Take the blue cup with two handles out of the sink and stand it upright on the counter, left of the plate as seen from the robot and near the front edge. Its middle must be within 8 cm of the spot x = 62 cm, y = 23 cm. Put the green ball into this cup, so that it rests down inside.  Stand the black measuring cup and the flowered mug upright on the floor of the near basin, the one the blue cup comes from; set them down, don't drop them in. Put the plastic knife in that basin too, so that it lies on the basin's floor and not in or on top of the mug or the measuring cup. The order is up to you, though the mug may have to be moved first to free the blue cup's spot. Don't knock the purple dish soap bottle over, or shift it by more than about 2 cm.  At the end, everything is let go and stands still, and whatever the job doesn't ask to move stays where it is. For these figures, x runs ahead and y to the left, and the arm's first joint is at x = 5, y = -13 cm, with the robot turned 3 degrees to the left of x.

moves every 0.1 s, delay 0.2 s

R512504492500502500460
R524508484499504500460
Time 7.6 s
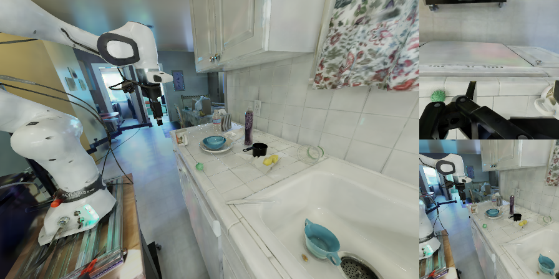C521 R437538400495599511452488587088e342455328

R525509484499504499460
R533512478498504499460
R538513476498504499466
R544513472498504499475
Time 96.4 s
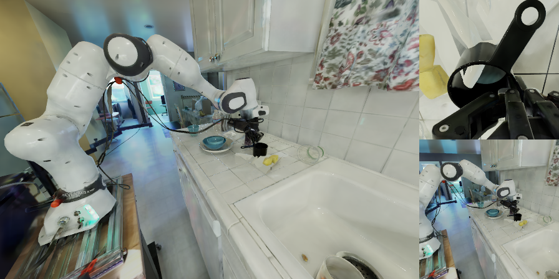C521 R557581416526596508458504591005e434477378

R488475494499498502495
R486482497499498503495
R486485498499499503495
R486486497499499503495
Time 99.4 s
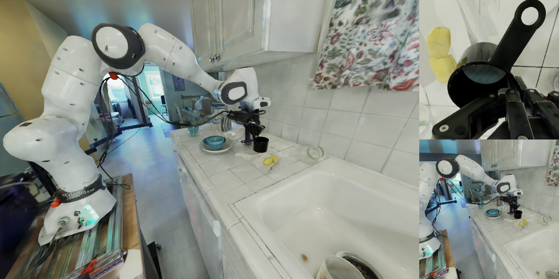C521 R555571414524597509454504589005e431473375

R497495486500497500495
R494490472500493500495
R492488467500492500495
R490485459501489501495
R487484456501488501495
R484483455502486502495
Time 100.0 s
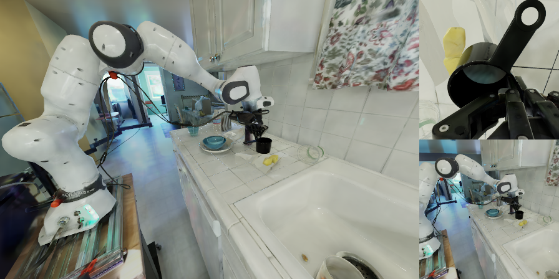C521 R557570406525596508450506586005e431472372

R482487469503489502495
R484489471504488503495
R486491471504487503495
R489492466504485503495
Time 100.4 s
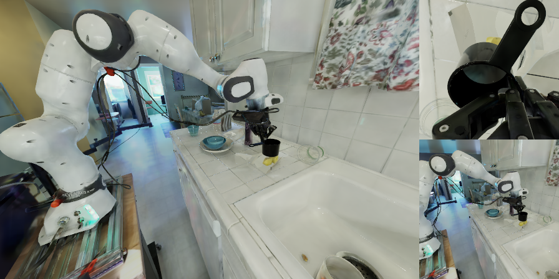C521 R558567393526596509443508582005e430469367

R488493473504488503495
R491495472504488504495
R494496472504487504495
R499497469504486503495
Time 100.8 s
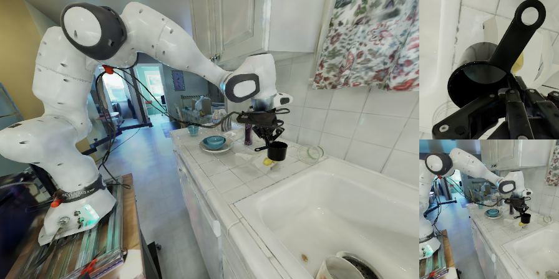C521 R559566382524596511435508576005e431468362

R500496477504488503495
R504501476504488502495
R507505475505487502495
R510508471505486502495
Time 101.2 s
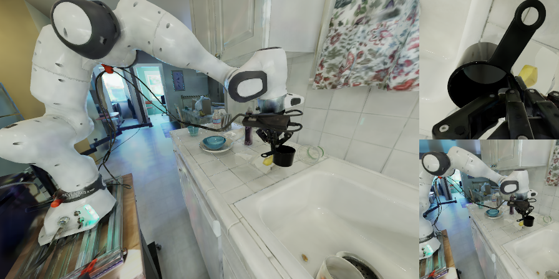C521 R560565370522597512428508569005e432469358

R508507479505488502495
R509509477505488502495
R509511477505487502495
R511513473505485502495
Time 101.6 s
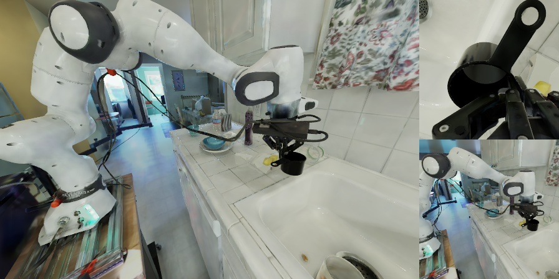C521 R563568358520597514421507561005e436472353

R509510481505488502495
R509515480505488501495
R508519481506487501495
R508524479506486501495
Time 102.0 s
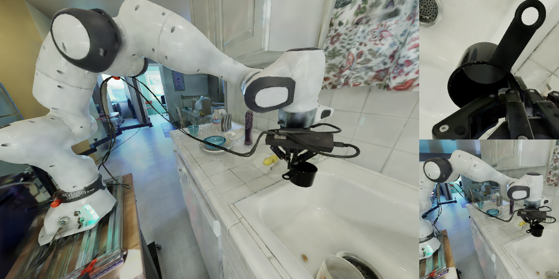C521 R566572349517597515416507554005e439477349

R507518486506488501495
R505523489506488501495
R503528493506487501495
R502534493506486501495
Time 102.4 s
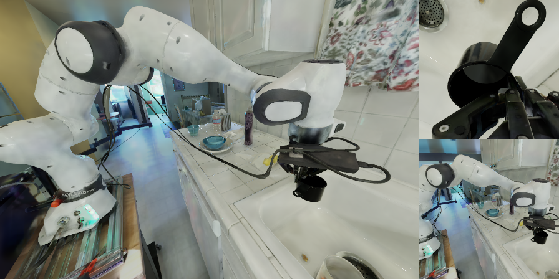C521 R567579340515597517411506545005e443483345

R501526497506489500495
R500530499506488500495
R500532502506487500495
R500537504505486499495
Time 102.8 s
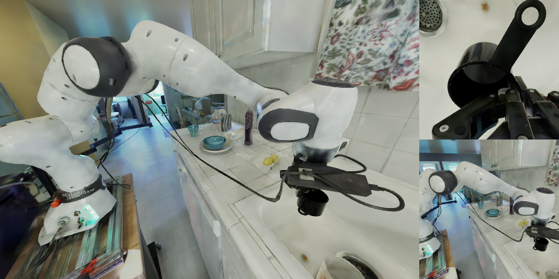C521 R567590336512598518407504536005e447490342

R501528505505489499495
R502531505505489499495
R504533505505488498495
R504539505504487498495
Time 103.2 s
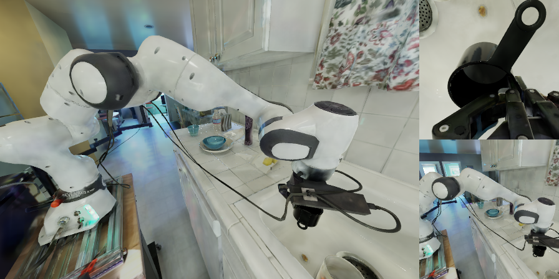C521 R565602335507598521403502526005e450497340

R504530504504489497495
R505533504504489497495
R505535503504488497495
R506537503503487498495
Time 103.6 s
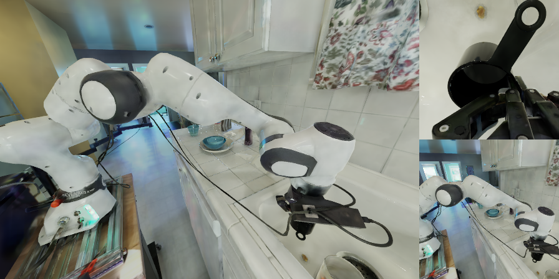C521 R564612335505597522402501517005e452503339

R506531502503489498495
R507528503503492498495
R507523503503494498495
R507519503503495498495
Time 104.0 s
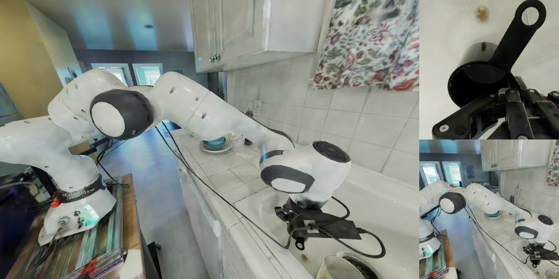C521 R564625335503597523400501508005e454512338

R506516503503495498495
R506513503503495498495
R505510503503496498495
R505507503503496498495
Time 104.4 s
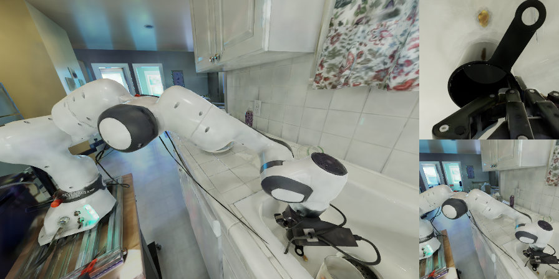C521 R564630335503597523400501505005e454518338

R504506503503496498495
R504506503503496498495
R503507503503497498495
R502507503503497499495
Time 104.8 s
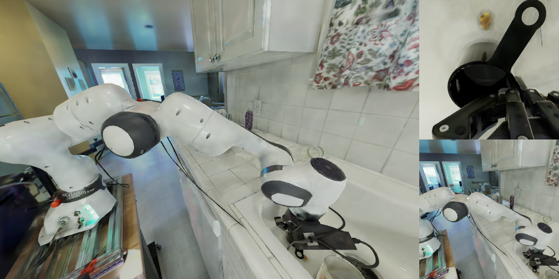C521 R565633335503597523400502504005e455521338

R501506504503497499495
R501506504503497499495
R500506504503497499495
R499506504503497499495
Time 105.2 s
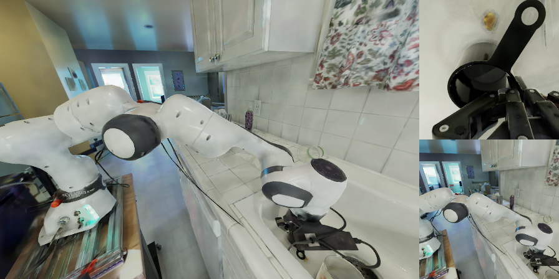C521 R566634335504597523400503504005e455522337

R499506504503497500495
R499506504503497500495
R498505504503498500495
R497505503
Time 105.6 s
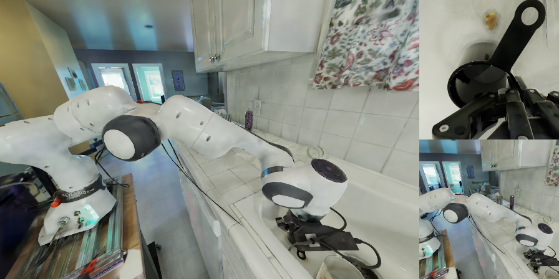C521 R566634335504597524400503503005e455523337

R497505503
R497505503
R497505504
R497505504
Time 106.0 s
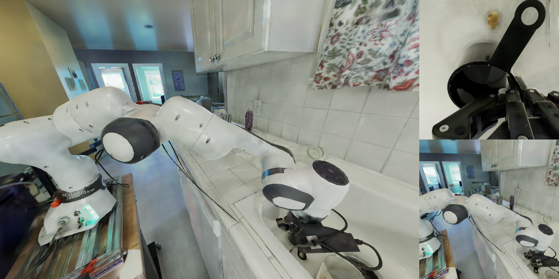C521 R566634335504597525400504502005e455523336

R497505504501499501529
R497505504501499501529
R497505503501499501528
R499500501500499500519
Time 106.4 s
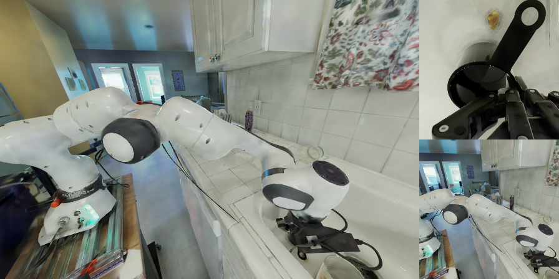C521 R566635336504597526400503502015e455524336

R502494500500500500510
R503491500
R502492500
R499495501
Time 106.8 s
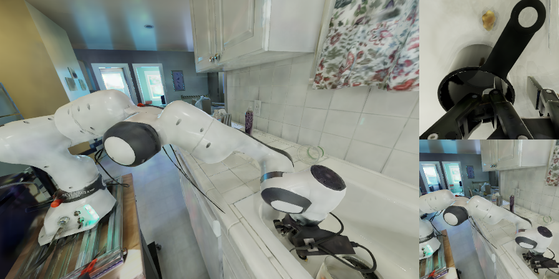C521 R565637336503597526400503501034e455525337

R497497501
R496498501
R497498501
R498498501
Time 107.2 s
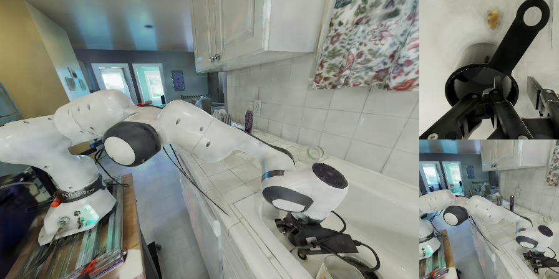C521 R566636336504597526400504501034e455525337

R498483501
R498469501
R497449500498500501500
R494434500497501501500
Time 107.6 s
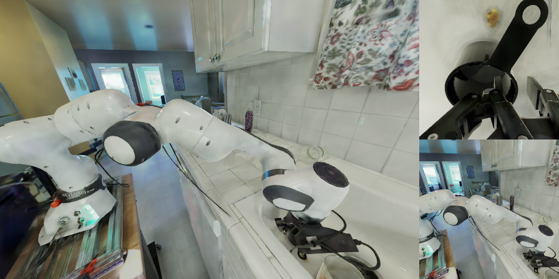C521 R567633336504596526400504501034e454522337

R490426499495501502526
R486423499493502503526
R483425498492502504524
R482427498491502503514
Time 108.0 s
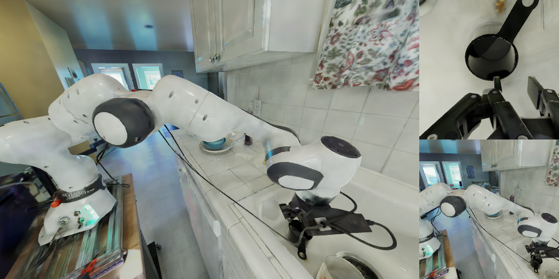C521 R568615336505597525400505500040e453512337

R482430498491502503505
R482431497491502503500
R485454497493502503500
R488477497495503502500
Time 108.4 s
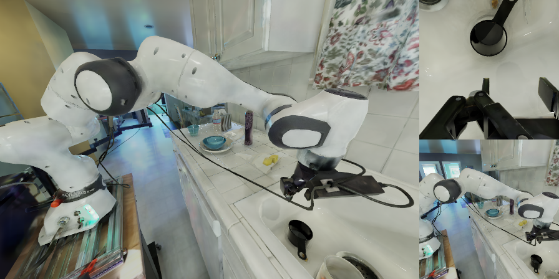C521 R567591337503598518400503499060e449496340

R491497496497503501500
R493508495497502501500
R495509495497502501500
R498506496498502500500
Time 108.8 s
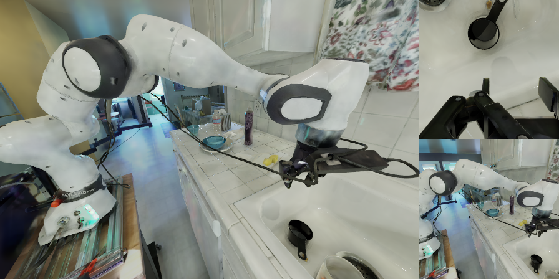C521 R564581337502599515400502499060e446489341

R501503498
R503500499
R503499499
R502499500
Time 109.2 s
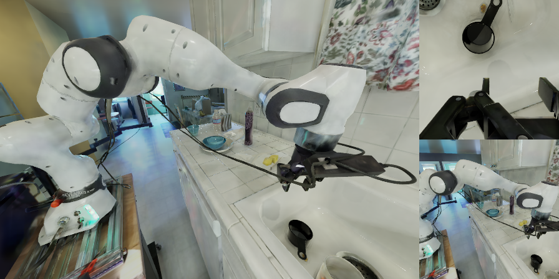C521 R563583336501599514400501501060e446489342

hold
hold
hold
hold
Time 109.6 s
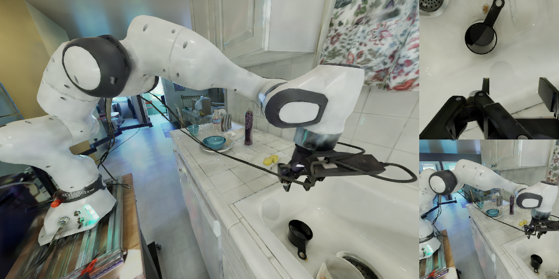C521 R563583336502599513400502501060e446489342

hold
hold
hold
hold
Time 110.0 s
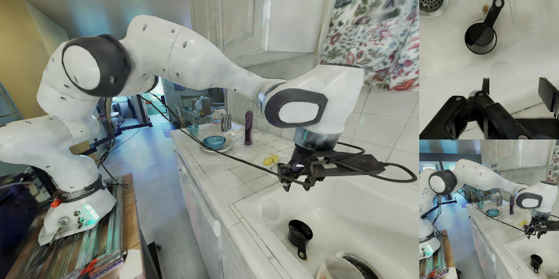C521 R563583336502599513400502501060e446488342

hold
hold
hold
hold
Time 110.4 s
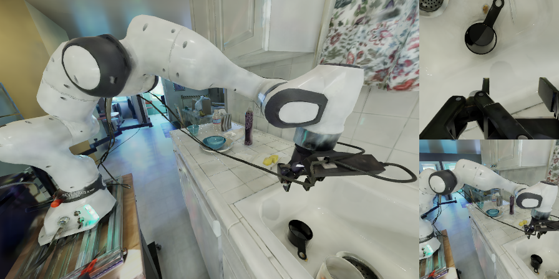C521 R563583336502599513400501501060e446488342

hold
hold
hold
hold
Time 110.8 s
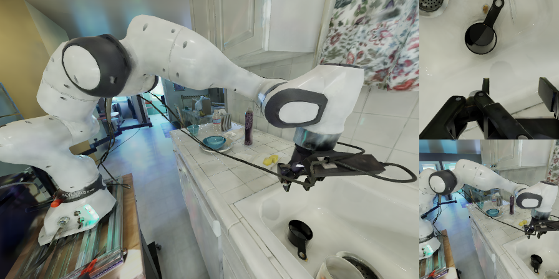C521 R563583336502599513400501501060e446488342

done
